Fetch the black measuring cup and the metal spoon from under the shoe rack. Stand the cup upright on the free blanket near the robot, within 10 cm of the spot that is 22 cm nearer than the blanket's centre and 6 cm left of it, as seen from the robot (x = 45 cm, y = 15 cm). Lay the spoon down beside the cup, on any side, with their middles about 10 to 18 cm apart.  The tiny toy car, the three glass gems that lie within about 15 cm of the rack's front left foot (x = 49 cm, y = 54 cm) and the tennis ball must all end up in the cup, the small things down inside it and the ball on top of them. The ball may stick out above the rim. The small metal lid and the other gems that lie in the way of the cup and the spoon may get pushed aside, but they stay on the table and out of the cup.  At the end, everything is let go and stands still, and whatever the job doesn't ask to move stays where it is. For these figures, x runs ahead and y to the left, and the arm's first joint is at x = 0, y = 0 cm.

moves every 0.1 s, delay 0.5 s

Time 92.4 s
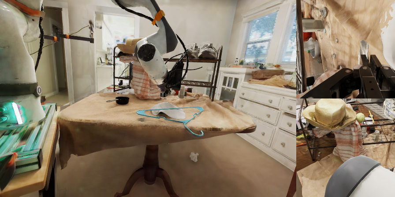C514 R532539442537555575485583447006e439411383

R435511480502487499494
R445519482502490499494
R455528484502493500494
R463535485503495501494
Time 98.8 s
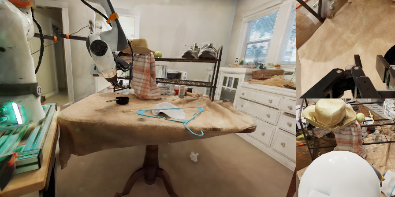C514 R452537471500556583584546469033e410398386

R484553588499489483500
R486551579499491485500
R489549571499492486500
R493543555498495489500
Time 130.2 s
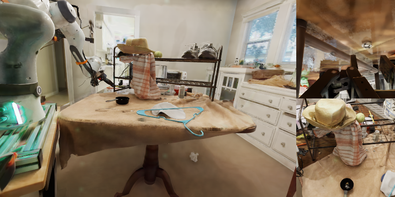C514 R427556568561566545441500581034e379447446

R504505506
R509509512501499498500
R513514517502499498500
R516518522503499497500
R515522524503499497500
R513523524503499497500
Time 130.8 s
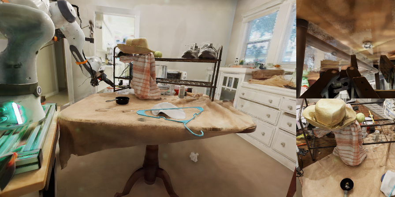C514 R427556568561566545440500580034e379448446

R510523522503499497500
R509522521503500498500
R506517518503500498500
R504513516503500499500
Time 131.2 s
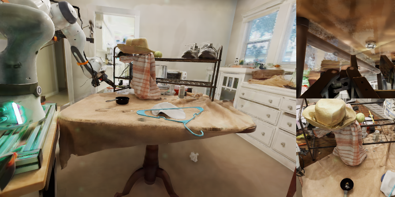C514 R431558569562565545441501581034e380450447

R501510514
R500508513
R500507512
R501507511
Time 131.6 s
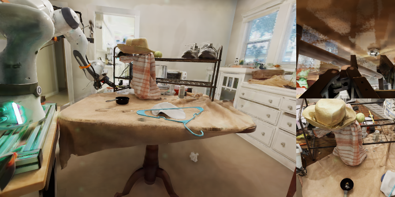C514 R433562572563563545440502580034e382455449

R500507510
R500505508
R499501507
R499501503
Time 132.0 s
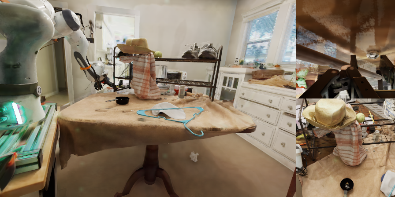C514 R434563573563563546440502580034e383458449

hold
hold
hold
hold
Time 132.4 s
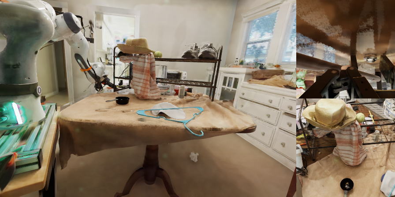C514 R434565575563562547440500580034e383460450

R500501498
hold
hold
hold
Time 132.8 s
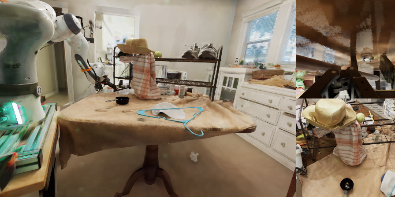C514 R434565576563562547441500580034e383461450

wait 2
R499500498500500500466
R499499498500500500466
R498499498500500500469
R497500499500499500478
R496500499500499500483
R496500499500499500483
R496500499500499501483
R496500499
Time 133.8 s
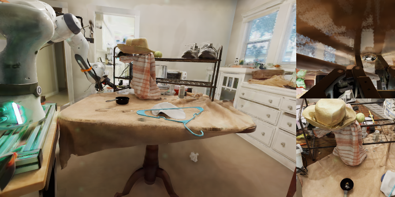C514 R435564576564562547441500581017e383461450

R496500499
R497500499
R497500499
R497500498
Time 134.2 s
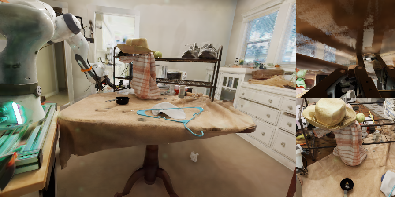C514 R435564576564561547441500581017e383461450

R497500498
R498500498
R498500498
R499500498
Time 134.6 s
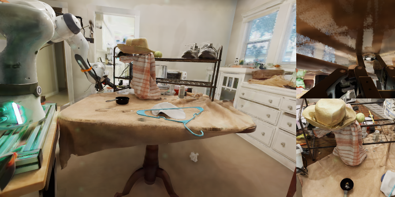C514 R434564576563561547440500580017e383461450

R499500498
R499500498
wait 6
R498492496499500500490
R494485494498499500490
R485476489498498501490
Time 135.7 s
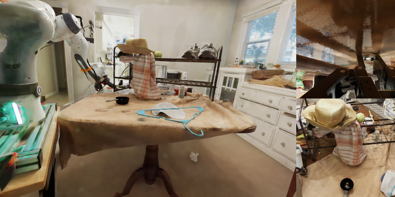C514 R433564575563562547440499580017e382460450

R479468485497496502490
R471458479497494503490
R466451474496493504490
R468450459496496504490
R472452447495498504490
R486462429496504503490
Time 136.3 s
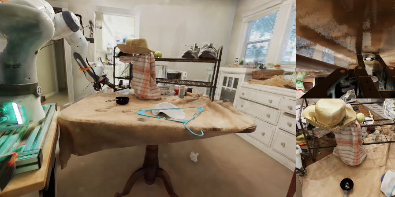C514 R429563573560564547439499579017e381455448

R500471416497510502490
R513478408498515501490
R520480405499517501490
R528480409500520504490
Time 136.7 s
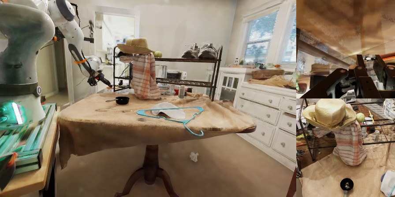C514 R418554564554569548435499576017e377441442

R533478414500522506490
R542476421501525512490
R549475426501528517490
R558476431502532524490
